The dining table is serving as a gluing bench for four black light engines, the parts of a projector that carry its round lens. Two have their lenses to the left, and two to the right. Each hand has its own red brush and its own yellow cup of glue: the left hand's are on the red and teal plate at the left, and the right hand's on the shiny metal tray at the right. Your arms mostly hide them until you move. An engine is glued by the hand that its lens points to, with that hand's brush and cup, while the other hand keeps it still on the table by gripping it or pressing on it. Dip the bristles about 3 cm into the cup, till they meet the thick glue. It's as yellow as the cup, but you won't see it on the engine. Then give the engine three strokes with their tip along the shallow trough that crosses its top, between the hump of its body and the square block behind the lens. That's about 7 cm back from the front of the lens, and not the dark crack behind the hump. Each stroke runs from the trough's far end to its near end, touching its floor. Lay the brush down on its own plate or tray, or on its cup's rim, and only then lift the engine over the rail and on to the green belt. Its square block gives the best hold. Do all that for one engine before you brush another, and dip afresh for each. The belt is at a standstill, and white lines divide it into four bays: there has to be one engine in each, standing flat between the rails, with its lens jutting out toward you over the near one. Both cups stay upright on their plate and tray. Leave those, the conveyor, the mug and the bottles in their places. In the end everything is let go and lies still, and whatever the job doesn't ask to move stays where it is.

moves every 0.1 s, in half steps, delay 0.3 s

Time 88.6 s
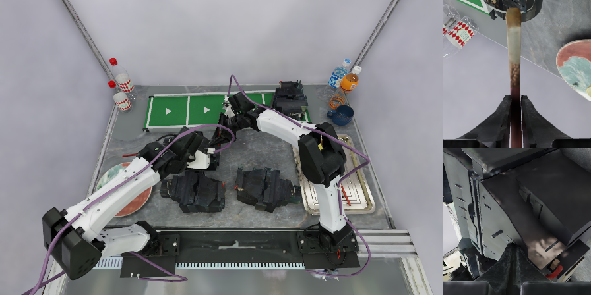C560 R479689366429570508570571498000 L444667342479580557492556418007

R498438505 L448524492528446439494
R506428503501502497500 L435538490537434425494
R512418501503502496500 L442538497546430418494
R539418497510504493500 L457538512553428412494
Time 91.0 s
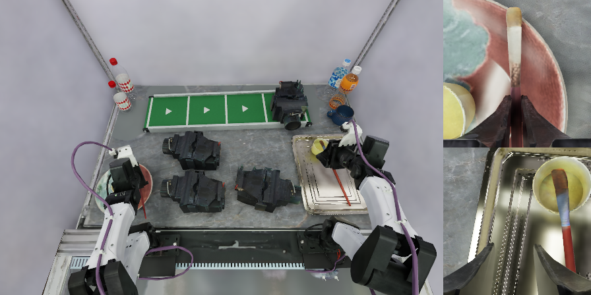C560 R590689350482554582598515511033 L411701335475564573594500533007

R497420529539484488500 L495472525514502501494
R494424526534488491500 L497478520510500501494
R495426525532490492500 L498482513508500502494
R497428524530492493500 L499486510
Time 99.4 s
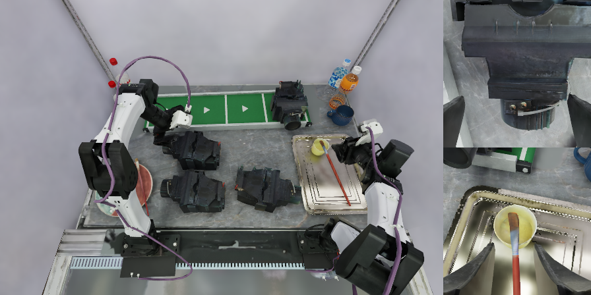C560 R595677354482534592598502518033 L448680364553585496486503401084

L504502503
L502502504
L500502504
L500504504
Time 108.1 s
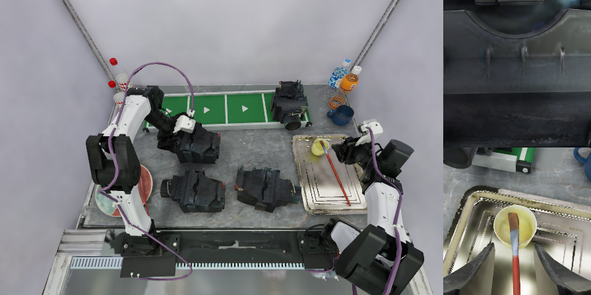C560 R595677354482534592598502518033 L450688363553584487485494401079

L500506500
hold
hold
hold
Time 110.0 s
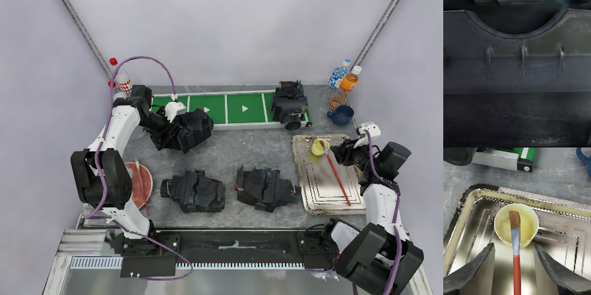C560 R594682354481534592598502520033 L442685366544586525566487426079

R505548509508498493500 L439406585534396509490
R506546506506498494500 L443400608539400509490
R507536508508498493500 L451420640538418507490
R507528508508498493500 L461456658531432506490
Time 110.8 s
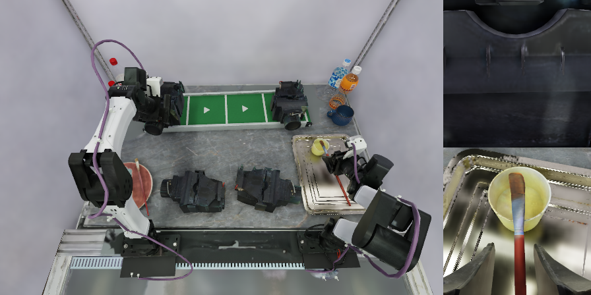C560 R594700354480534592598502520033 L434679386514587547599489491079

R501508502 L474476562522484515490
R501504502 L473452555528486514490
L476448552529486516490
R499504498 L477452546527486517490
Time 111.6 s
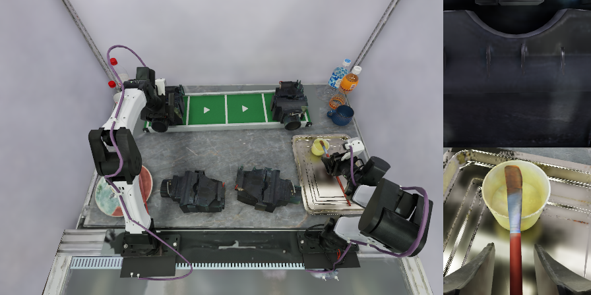C560 R595702354480533592598501521033 L433689392511590541599489496079

L481468533520492512490
L487474523515496508490
L493478513512498505490
L497480506508500502490
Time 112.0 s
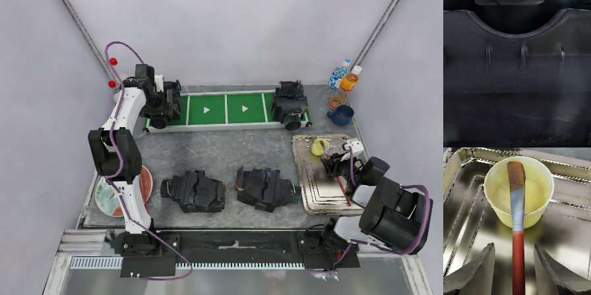C560 R594703354479534592598502521033 L431686397506588548600494500079

L498484501
L501492497
L501502497
L502510495
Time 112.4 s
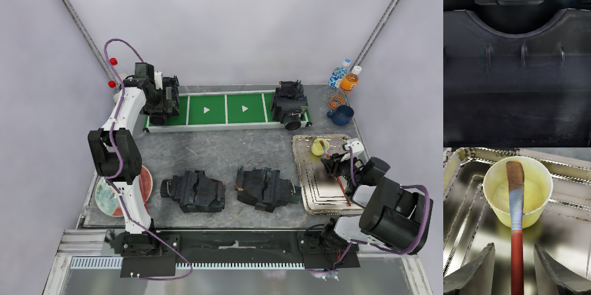C560 R594703354479534592598502521033 L430683399503585552600496501079

L502514495
L502514495
L502514495
L502514495
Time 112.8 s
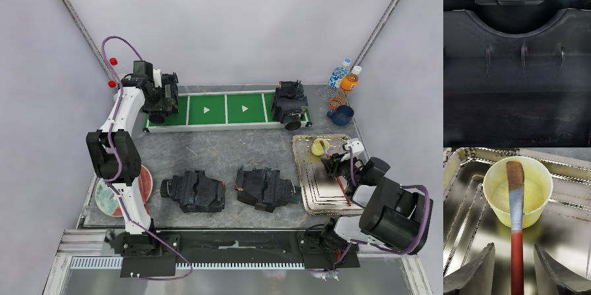C560 R594703354479534592598502521033 L430682399503584553600496501079

L500512496
L500512496
L500510496
L500510496
L498508496
L499506498
L500504500
L502504499
R501498502500500500467 L500526500
R501498502500500500467 L498548501
R501498502500500500479 L500566500
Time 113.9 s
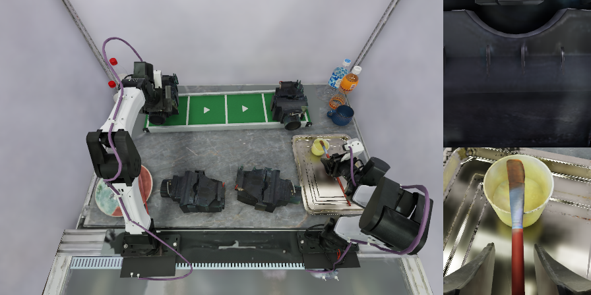C560 R594703354479534592598502521033 L430682398503585553600496501079

R501498502500500500493 L500568504
R501498502500500500493 L500554513506500499490
R501496502502500499493 L500542521509500500490
R500498500498500501493 L501532522509500500490
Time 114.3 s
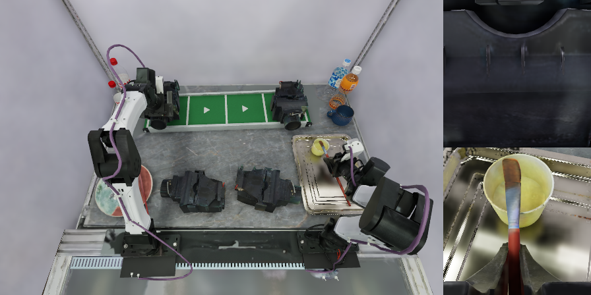C560 R594703354479534592598502521008 L430692395503587549600496501079

R499500498493500504493 L502532520507500501490
R504484503488500504493 L500530516
R508468507486502503493 L499528512
R515432503480504493493 L500524509
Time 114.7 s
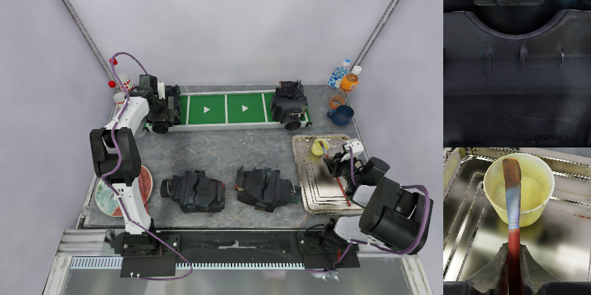C560 R594703354479535591598503521008 L430696396503586551600496501079

R520410496474508485493 L500522509
R517414482454506475493 L499522507500500500514
R508436468435506472493 L499522507500500500506
R496478459412502473493 L500524504497500499506
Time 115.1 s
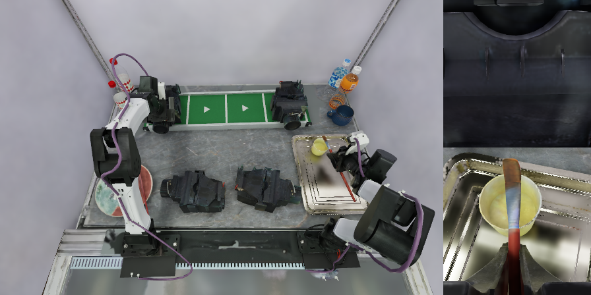C560 R599688357483539591598499519008 L430696397503585552600496501079

R493504449397504474493 L501530488491498500500
R496522450390504473492 L501520472487498500500
R496520450387504472493 L500510462484498500500
R496518454390502469493 L501468443486500499500
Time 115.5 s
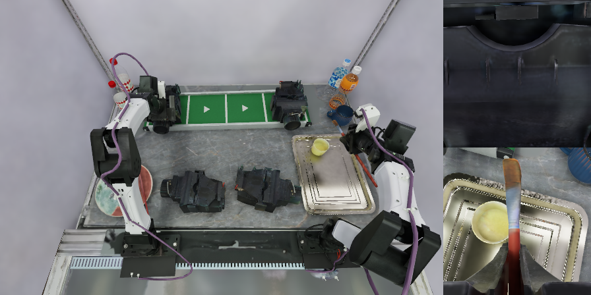C560 R599673360489559580597490521008 L431696399503584555600496500083

R496512459392500468493 L503428426486500499500
R493534463393500471493 L516372407487502493500
R490554465395500475493 L528328396486506487500
R493562458413502481492 L559346386477512478500
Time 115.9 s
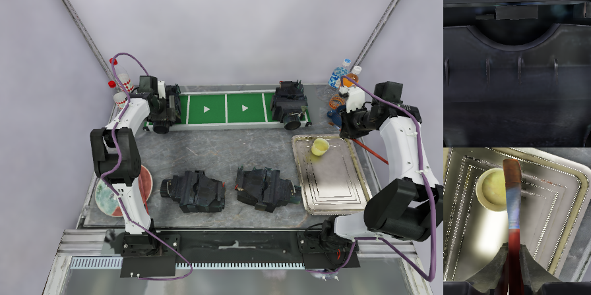C560 R598672362497589545595489528008 L431694398503584555600496500083

R494552455431502485493 L589388374464520467500
R500526454457502487493 L621462346445524462500
R502502465475502488493 L642514330432528459500
R499496473486502492493 L651530325432526459480
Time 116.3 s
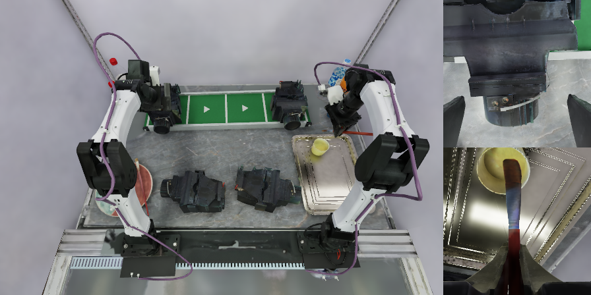C560 R596681362503600506594495534008 L436667392510579560599491495083

R497498479489500492493 L653522326439526458480
R498500483490500494493 L650514328443524458468
R496500484490500494493 L647504334447522456482
R497500486491500496492 L646498341449522457470
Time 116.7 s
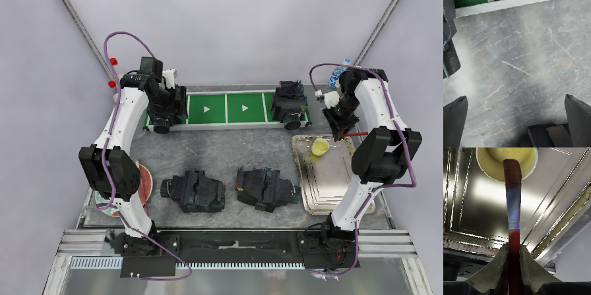C560 R596681360504600500594496533008 L458668376533586539594472482064

R498500492494500497493 L646498346449522457482
R503502496 L646494355452522458471
L647492359452522458482
R501504502 L639496366454520461474
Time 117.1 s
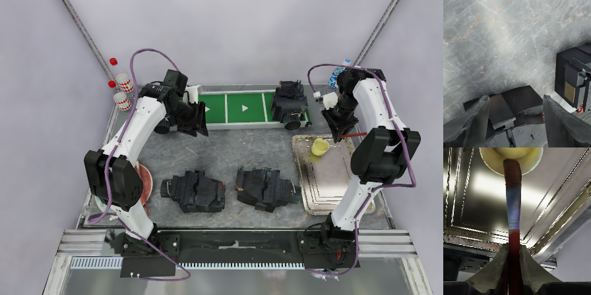C560 R595681358506600496594495533008 L482669357553583519584452475030

R499504503 L632500369455520463486
L603510387460516472493
L578516405463512479500
L542514434468506488500
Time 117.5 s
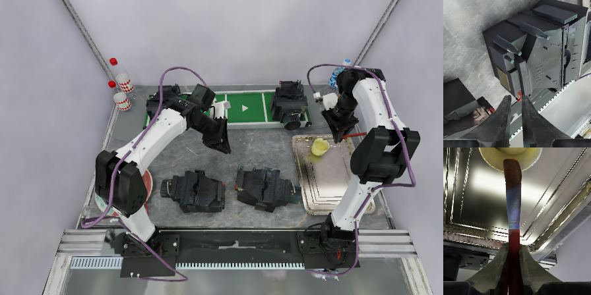C560 R596681358507600495594495533008 L505671340568573499570434472000

L516512457475502495500
L500506470477500499500
L494508472477500503500
L489510467476500506500
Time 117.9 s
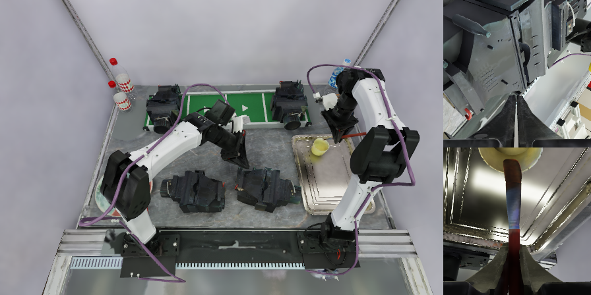C560 R596681358507600495594495533008 L516673331575565490561426473000

L486512466477500508500
L485514467477502508500
L485514467477502508500
L485512467477502508500
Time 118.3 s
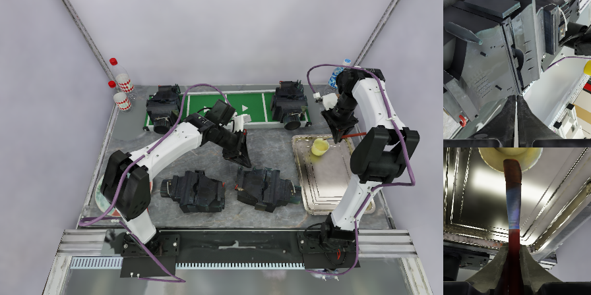C560 R596681358507600495594495533008 L517673331577564491560424473000

L485514472480502509500
L486512478484500509500
L489512483489500508500
L493510490494500506500
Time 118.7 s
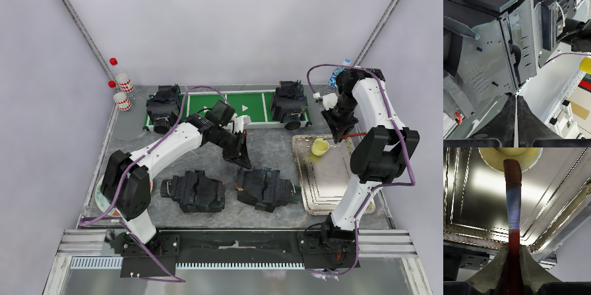C560 R596681358507600495594495533008 L517673329576563487559423476000

L495506496
hold
hold
hold
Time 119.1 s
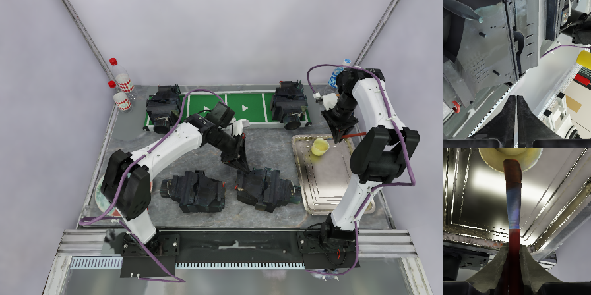C560 R596681358507600495594495533008 L515674327574565484562424480000

L502500504
L502500504
L502500504
L502500504
L502500504
hold
L502500504
R497522499 L502512504
R496542500 L503522505
R494562497 L503538505
R493574492 L505544504502502499500
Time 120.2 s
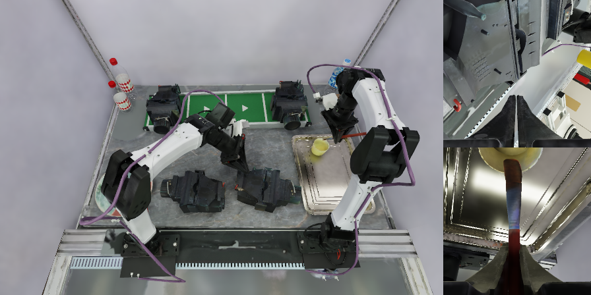C560 R596681358507600495594495533008 L515674327574565484562424480000

R495566496 L506542506
R499558498 L504536507505502497500
R500544500 L504526507506502494500
R499538498 L504520507506502494500
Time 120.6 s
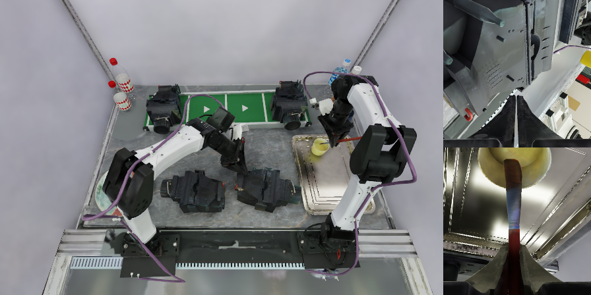C560 R595691358507600494594496534008 L515682327573566482563425482000

R500530496 L502518508506502494500
R498528492 L502520508504504495500
R499524489 L499522507505502497500
R498524488 L499522507504502495500
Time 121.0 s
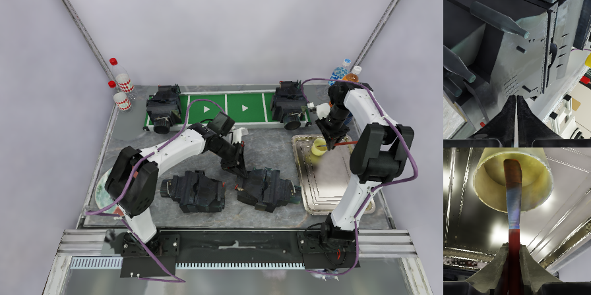C560 R595695359507600496594495534008 L515685327574566483563425481000

R499524489 L498518505
R499522489 L497518506
R499520489 L493518508
R498518488 L491518509
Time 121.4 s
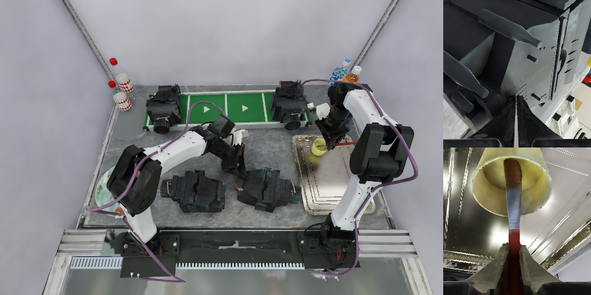C560 R595695359507600496594495534008 L515688326575564482561423480000

R501494493 L490518507503498505500
R501472497500502500493 L489518508501498506500
R500448491497500499493 L489518508501498506500
R499430485496498497493 L489518508501498506500
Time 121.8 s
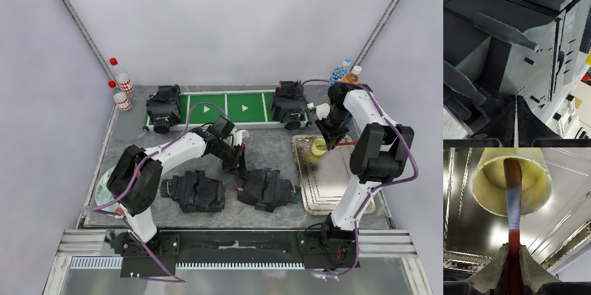C560 R595695359507600496594495534008 L516688326576562482559422479000

R485422460493490492493 L489518508502498508500
R471422438492482489493 L489516508502498508500
R452430415501470481493 L490516507502498508500
R440434403512462475493 L490514507504498507500
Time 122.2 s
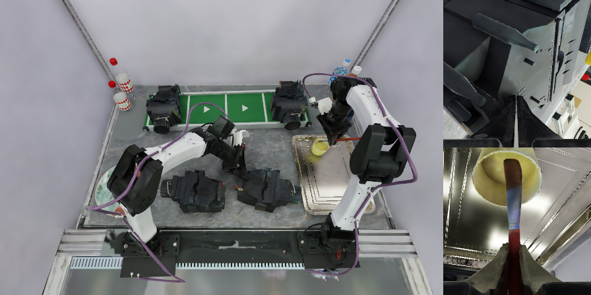C560 R595688361508600498594493534008 L516688326576562481558421480000

R436450391519456472493 L490514507504498507500
R439464404525454471493 L491514505502498508500
R444480419529456470493 L491514505502498508500
R447486428531458469493 L491514505502498508500
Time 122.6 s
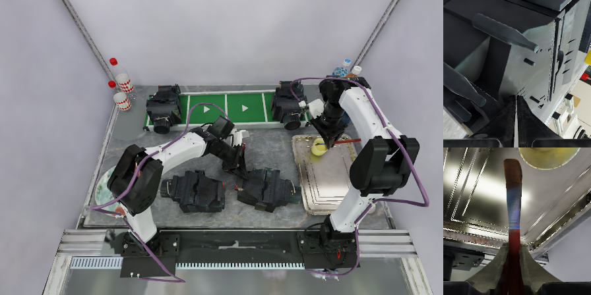C560 R584679347517598503584484551008 L516688326576562481558421480000

R449486432534462470493 L491514505502498508500
R449482435537462471493 L491514505502498508500
R450478434538464473493 L491514505502498508500
R450474434539466475493 L491514505502498508500
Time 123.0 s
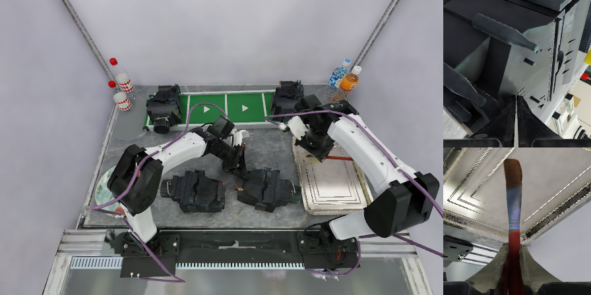C560 R572675334526594523563466570008 L516688326576562481558421480000

R451482435537468476493 L491514505502498508500
R455490433534468475493 L491514505504498507500
R466508441528474476493 L491514505504498507500
R476520452523480479492 L491514505502498508500
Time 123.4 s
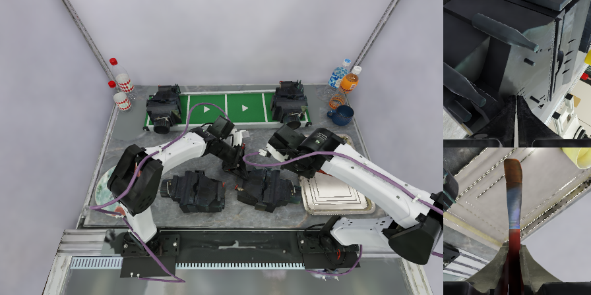C560 R559671323523586546539448576008 L516688326576562481558421480000

R497524474518492483493 L491514505502498508500
R509524491513500486493 L491514505502498508500
R517516502509506488493 L491514505504498507500
R517510507509506491493 L491514505502498508500
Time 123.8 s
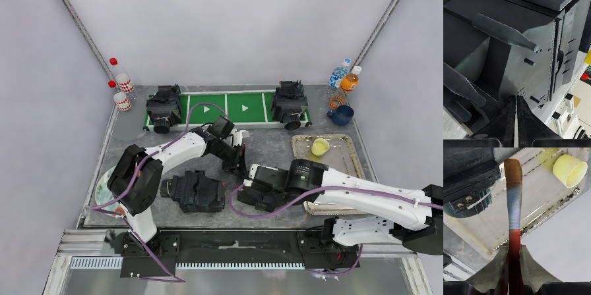C560 R550672313519579558520439576008 L516688326576562481558421480000

R516510505508504489493 L491514505502498508500
R516510505506502490492 L491514505502498508500
R516508505506502490493 L491514505502498508500
R519510506506502490492 L491514505502498508500
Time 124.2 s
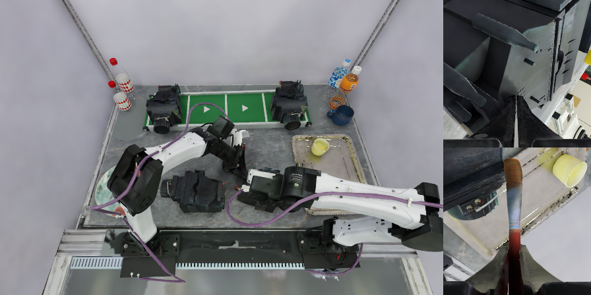C560 R550673313520578559521437575008 L516688326576562481558421480000

R516508505505502493493 L491514505502498508500
R511504503504502495493 L491514505502498508500
R504500503 L491514505502498508500
L491514505502498508500
